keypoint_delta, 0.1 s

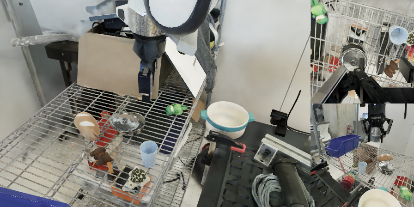R -18 347 511, -4 100 9, -13 8 -99, 58. Camera 564, 0 61 80, 100 0 0

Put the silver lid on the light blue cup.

R462567551483504478502496498
